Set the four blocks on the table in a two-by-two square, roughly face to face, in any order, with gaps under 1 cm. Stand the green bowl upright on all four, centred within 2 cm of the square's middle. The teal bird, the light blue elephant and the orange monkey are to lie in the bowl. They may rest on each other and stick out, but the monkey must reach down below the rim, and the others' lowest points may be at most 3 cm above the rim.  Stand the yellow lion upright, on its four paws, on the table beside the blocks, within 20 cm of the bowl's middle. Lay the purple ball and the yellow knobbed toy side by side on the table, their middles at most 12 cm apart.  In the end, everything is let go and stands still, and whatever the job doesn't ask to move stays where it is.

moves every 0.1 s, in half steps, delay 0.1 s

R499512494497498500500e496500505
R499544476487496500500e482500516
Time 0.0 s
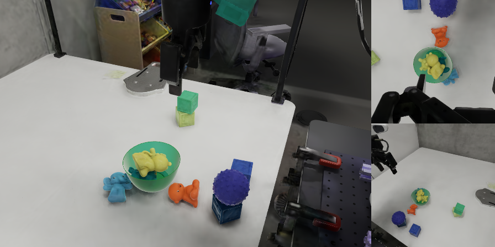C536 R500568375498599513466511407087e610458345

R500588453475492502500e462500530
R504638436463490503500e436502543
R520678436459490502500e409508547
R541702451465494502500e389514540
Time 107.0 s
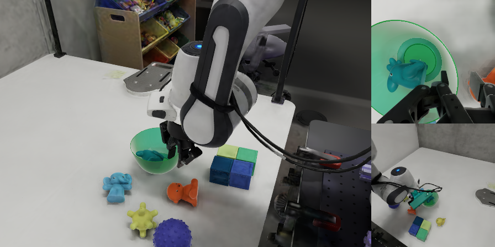C536 R493644405485598515566521428035e550487366

R496498502500500503464
R497498503500500503467
R499498502500500503476
R499498502502500501486
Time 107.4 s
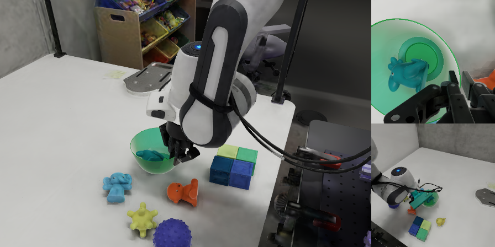C536 R493644406484598515566522428005e550488367

R500500500500498500495
hold
hold
hold
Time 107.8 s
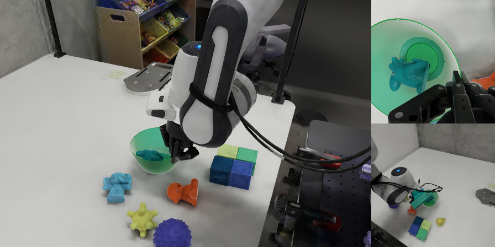C536 R492644406484598515566522428003e550488367

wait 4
R501488498
R501474498
R503450500
R503426500
R507430498
R512444495
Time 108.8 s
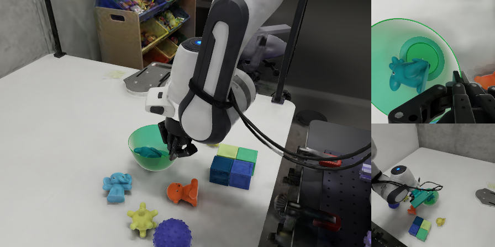C536 R491639407482597515566523429003e552486367

R516462490
R518476491
R518482491
R515484494
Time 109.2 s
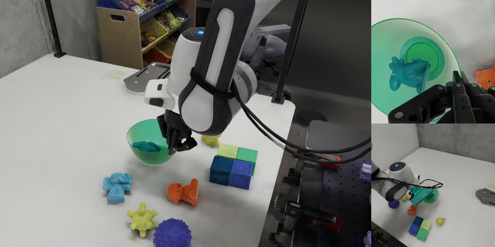C536 R491637406482597515566523429003e554483366

R511482493
R507484495
R503490497
R501496498
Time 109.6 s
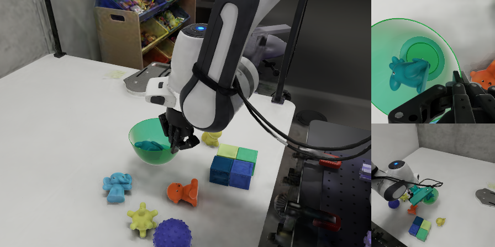C536 R493634406484598514567522429003e555481364

hold
R499504502
R497506500
R497504500
R497504500
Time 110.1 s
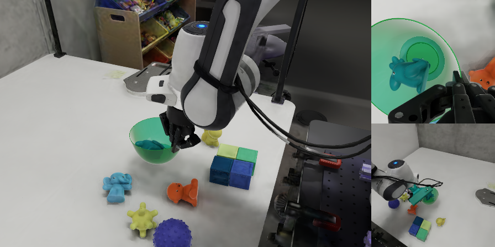C536 R493634406484598514567521429003e556480364

R497504500
R497504500
R497504500
R497504500
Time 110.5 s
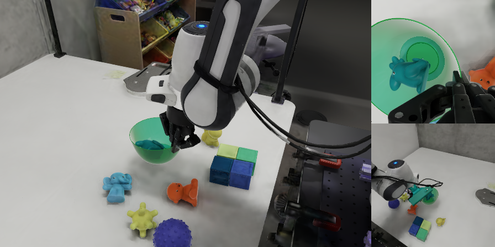C536 R493634405484598514567521428003e556480363

R517490496500512500497
R536474491500522500497
R558466483498530499497
R573460475498536499497
R584458468497538500497
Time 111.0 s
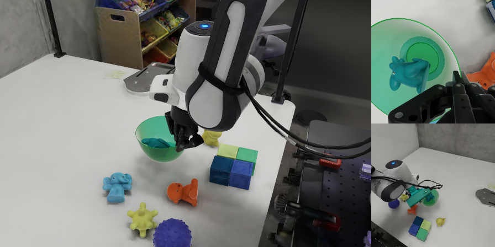C536 R498633405487598517558522421003e557478359

R589462465497540500497
R593464463497540500497
R592468465497540500497
R592470465499538502497
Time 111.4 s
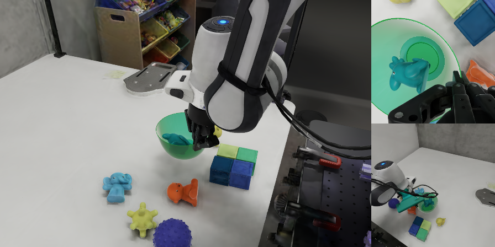C536 R511629402492598520542522412003e562474352

R590470463497538503497
R589472465497540503497
R588474467497540503497
R563480472497528503497
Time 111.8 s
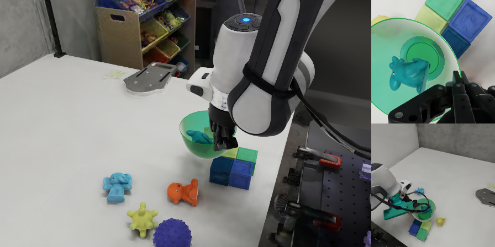C536 R522626399495597522527523406003e567470345

R557486472497526503497
R552490475497524503497
R551492480497524503497
R540494484497518503497
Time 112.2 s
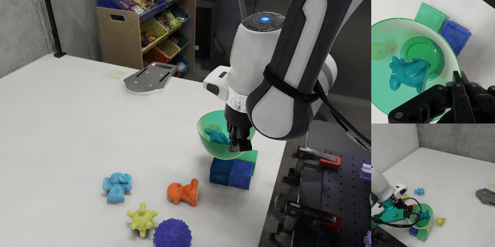C536 R531625395498597523514523404003e571468340

R526506488497514503497
R514512493497510503497
R507516498499508504497
R503516505501506506497
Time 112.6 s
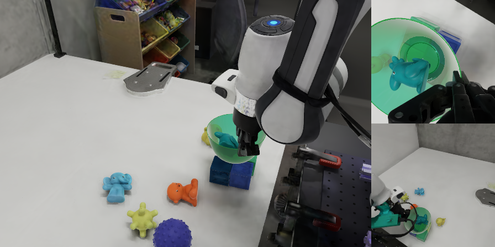C536 R535627392501598522508521403003e571468340

R502516510502504507497
R501516511503504505497
R503518513505504504497
R503514513505504504497
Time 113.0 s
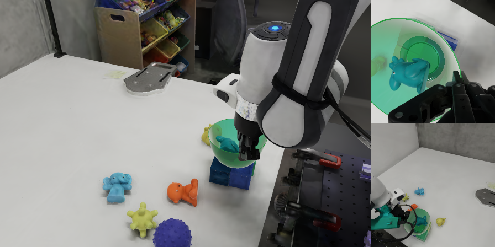C536 R535629392500598520507520402003e570469343

R500510513
R498504514
R498502514
R498502514
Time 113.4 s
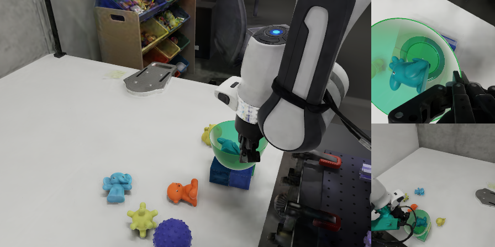C536 R536630391499598521505521402003e568469345

R498502514
R500502513
R501502508
R499500504
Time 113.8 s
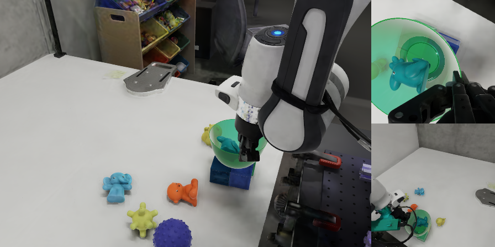C536 R536630393498597522505522403003e567470345

hold
hold
hold
R498498499500498500523
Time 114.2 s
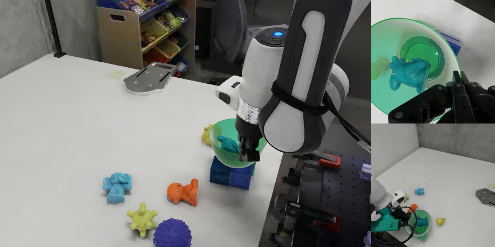C536 R536630393498597523505523403003e567470345

R498498499500498500523
R498498499500498500521
R498500499498498499512
hold
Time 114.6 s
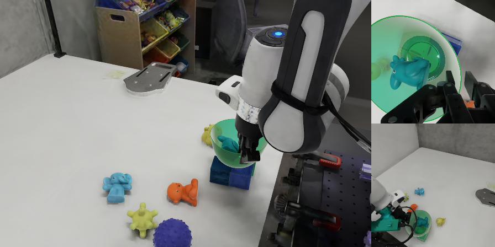C536 R536630393498597523504523403025e567470345

hold
hold
hold
hold
